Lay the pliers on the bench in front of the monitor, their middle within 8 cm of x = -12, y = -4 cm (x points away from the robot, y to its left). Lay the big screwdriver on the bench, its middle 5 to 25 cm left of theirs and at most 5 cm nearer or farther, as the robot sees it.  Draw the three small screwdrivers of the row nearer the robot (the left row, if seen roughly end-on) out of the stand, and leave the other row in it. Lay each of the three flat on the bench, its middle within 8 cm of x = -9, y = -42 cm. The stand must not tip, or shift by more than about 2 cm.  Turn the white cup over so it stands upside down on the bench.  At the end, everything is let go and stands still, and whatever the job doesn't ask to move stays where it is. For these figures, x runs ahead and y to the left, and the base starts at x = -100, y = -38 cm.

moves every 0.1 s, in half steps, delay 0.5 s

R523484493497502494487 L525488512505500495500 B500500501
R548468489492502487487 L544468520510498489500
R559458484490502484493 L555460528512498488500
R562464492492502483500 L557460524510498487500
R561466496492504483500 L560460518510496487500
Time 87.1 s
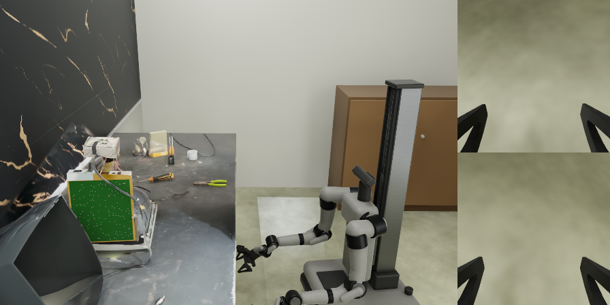C520 R510867781425565504485476596090e629815787 L527864641427565477487520597089e644814667

R561462494492504483500e528512488 L560464520510496485500e526514520
R562462492492504483500e525512483 L557462524510496487500e519512523
R560462486490504484500 L555460528512496488500
R567452485488504482500 L562450533514498486500
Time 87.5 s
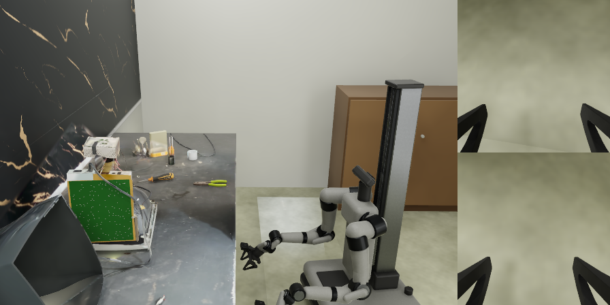C520 R519861776431572500483484597075e633816787 L535859647433572483489513598089e648816668

R573440482487504480500 L568438532514496484500
R548418489490504486500 L547416523509496491500
R524408501495498503500 L523406507503502505500
R507432509502500502500 L509428495500500502500
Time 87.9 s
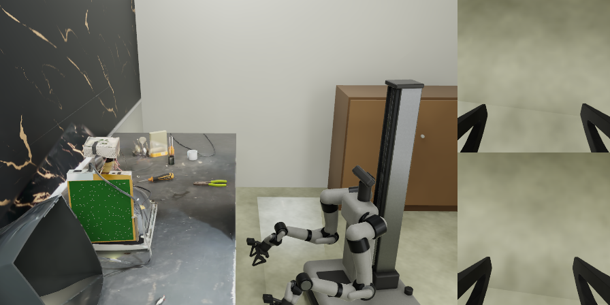C520 R533852774442581498484491598075e638818786 L550853653444582488489506599089e654818670

R503462506503502494500 L503458492497496495500
R501446504500500498500 L499438496498498500500
R498440500500502498500 L496436497500498500500
R496416501501498506500 L494410497499500508500
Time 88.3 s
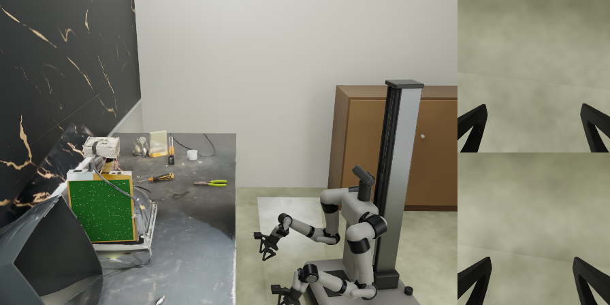C520 R544841770449586491485502599075e639817785 L560843659450586495488498599089e655817670

R499438506503502496500 L497430495498498500500
R497418506501500504500 L495412495499500506500
R499438504503502494500 L497430495498496498500
R497418506501500504500 L497414494497500506500
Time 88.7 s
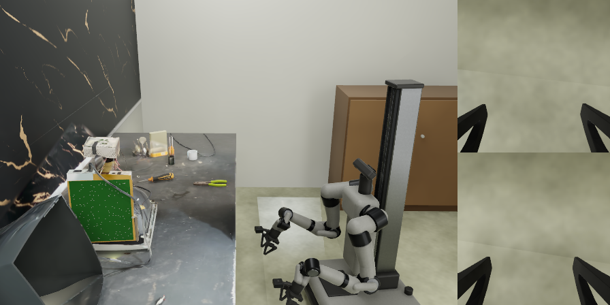C520 R545833771450586491485502599075e640808787 L561834659451587495488499599089e656808669

R499440506502502498500 L497430494498498502500
R497458504503504494500 L496452499501498496500
R499440506500500498500 L497432494500498502500
R498438500500500498500 L496434497500498500500
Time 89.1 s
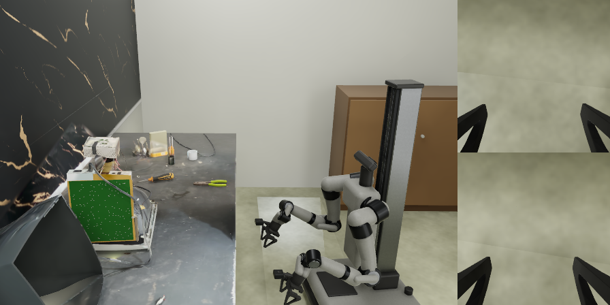C520 R545821770449586491484502599075e640798787 L561823659450586495488499599089e657798669

R495414505501498506500 L492408497499500508500
R499440510505504497500 L496430497498498498500
R497418506501500504500 L495412495497500506500
R499438506503502496500 L497430495498496498500
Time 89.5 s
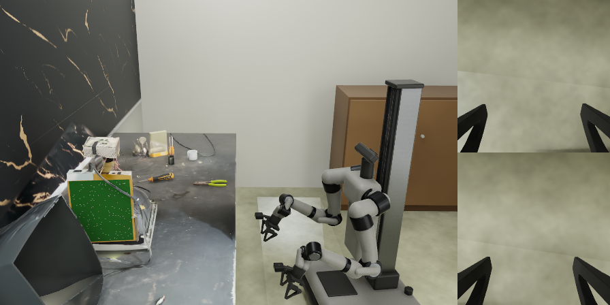C520 R545813770451587491485502599075e640787787 L562814659452587495488499599089e657787669

R497418506499498504500 L497414495499500506500
R499440506502502498500 L497432494498498502500
R499458506505504495500 L497452495499496496500
R499440506502502500500 L497432492498498502500
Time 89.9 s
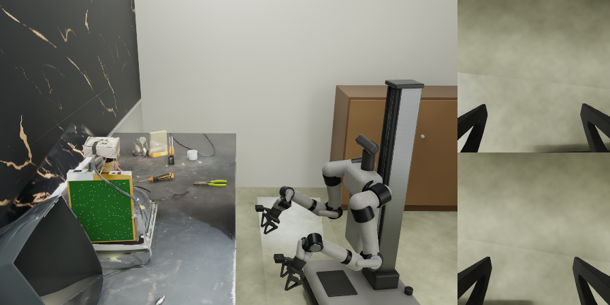C520 R545801771449586491485501599075e640777787 L561802659450586495488499599089e657777669

R498440502500502498500 L496434497500498500500
R495416503499498506500 L494408499499502508500
R499438504503502496500 L497432495498498498500
R495416505501498504500 L495412495499500506500
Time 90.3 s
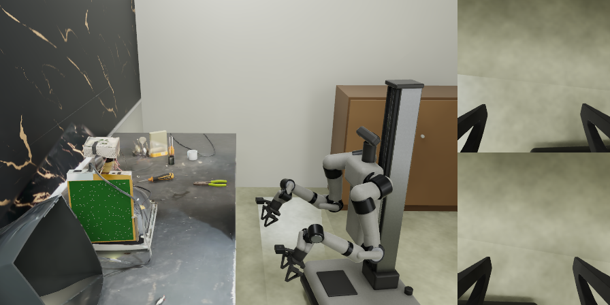C520 R545792771449586491485501599075e640768787 L561793659450586495488499599089e657768669

R499440504501502494500 L499432496498496498500
R497418506499498504500 L497412495497500506500
R499438508502502500500 L497432492498498502500
R497458506505504495500 L498454498499496496500
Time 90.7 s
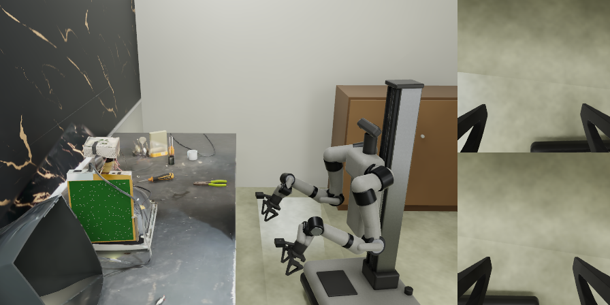C520 R545780771449586491485501599075e640757786 L561782659450586495488499599089e657757669

R499440508504502499500 L497432494498498502500
R500440502502502498500 L496434497500498500500
R495412505501498506500 L494410499499502506500
R499440506503502496500 L496430497498498498500
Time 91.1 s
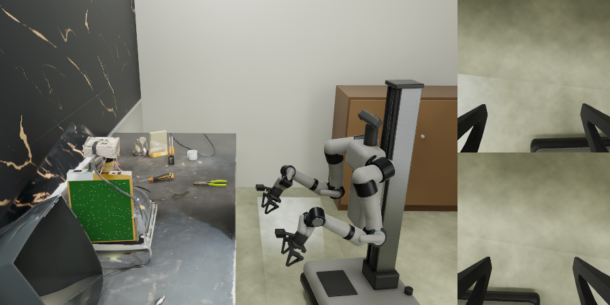C520 R545769770449585490484502599075e640747787 L561771659449586496489498599089e657747669

R495418505499500504500 L495412491497500506500
R499438506503504496500 L497428492498496498500
R497418506501500506500 L495412493497500506500
R499440508502500498500 L497430494498498502500
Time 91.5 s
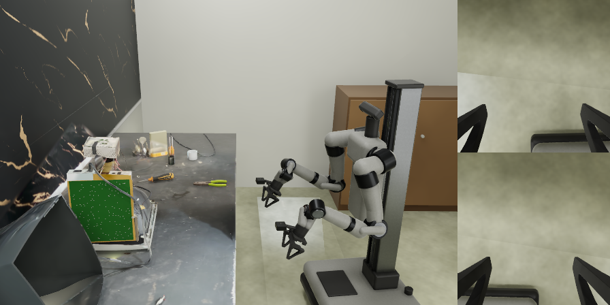C520 R545763770450586491485502599075e640738786 L561764659450587495488499599089e657738669

R500460502503502494500 L499452494499496496500
R499440506500500498500 L497432494498498502500
R498438502502502498500 L497434495498496500500
R495416503501500506500 L494410497497500508500
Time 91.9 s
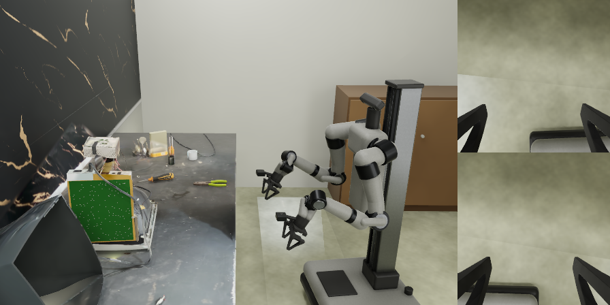C520 R545751771449585491485502599075e640728787 L561753659450586496489498599089e657728669

R499440506503502496500 L497432495498498498500
R497418504499498504500 L495412495499500506500
R499438506503502496500 L499432496498496498500
R497418508501500504500 L497412494497500506500
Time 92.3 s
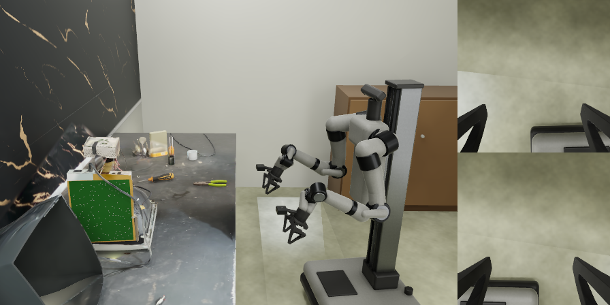C520 R545741770450586491485502599075e640717786 L561743659450587495488499599089e657717669

R499440508502502498500 L497432492498498500500
R499458504503504494500 L497454495499496496500
R499440506502500500500 L497432492498498502500
R498440500502500498500 L496432497498498500500
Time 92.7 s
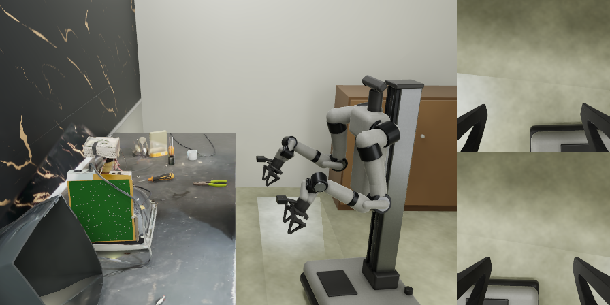C520 R545730770449585490484502599075e640707787 L561731659449586495488498599089e657707669

R496416501499498506500 L494408497499502508500
R500440502501502496500 L497432495498498498500
R497418504499498504500 L494414497499500506500
R499440504503502494500 L499432496498496498500
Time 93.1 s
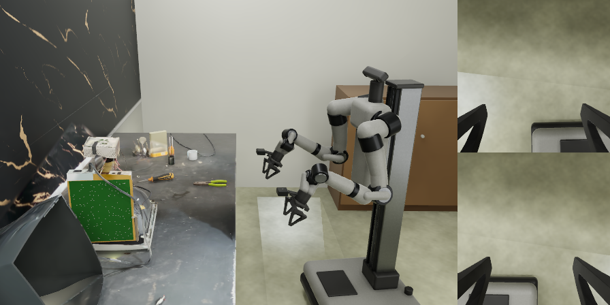C520 R545723771450586492486501599075e640698787 L561725658451587495487499599089e657698669

R497418508501500506500 L496412497499500506500
R497440508502502500500 L497430494498498502500
R500458502503502494500 L497452495499496496500
R499442504500500498500 L497430492498498502500
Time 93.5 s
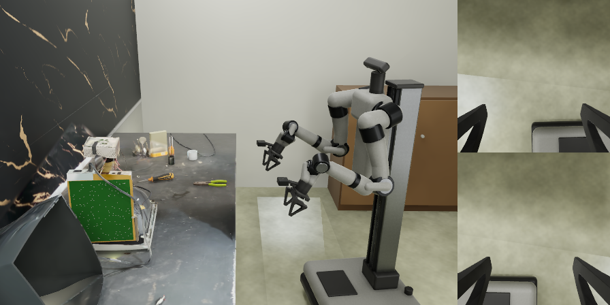C520 R545712771449586491485502599075e640688787 L561714658450586495488499599089e657688669

R498438500502500498500 L496434497498498500500
R495414503501498506500 L494408497497502508500
R499438506503502496500 L497432494498498498500
R497418506501500504500 L497414495499500506500
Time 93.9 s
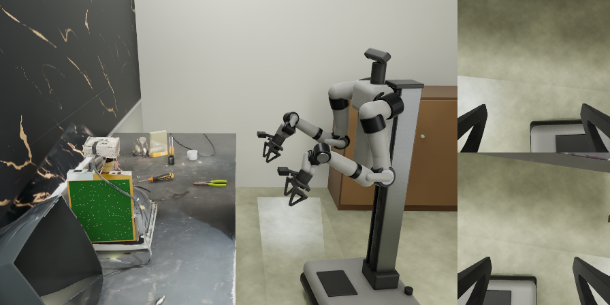C520 R545702771450586492485501599075e640677787 L561703658450587495488499599089e657677669

R499440506503504496500 L499432496500496498500
R497418508501500504500 L495412493497500506500
R499440508502502498500 L497432494498498500500
R499458506503504494500 L499454496499496496500
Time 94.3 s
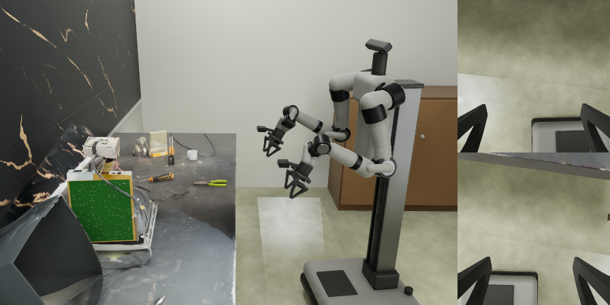C520 R545691770449586490484502599075e640667787 L561692659450586495488499599089e657667669

R492466529503496496500 L498466471498502500500
R482454544500484502500 L497466449499512508500
R475446565501478508500 L498464427498518514500
R476448567501476508500 L503466424496520514500
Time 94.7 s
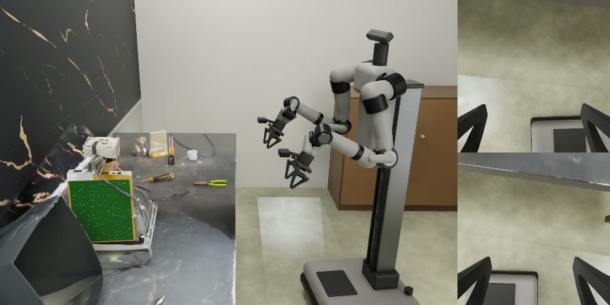C520 R545680770449585490484502599075e640657788 L561682659449586496489498599089e657657667

R484456560503478506500 L505472434497520510500
R506462555503476506500 L518474440498522512500
R531468551499472506500 L527472439500524514500
R535484539502478502500 L530484456497518508500
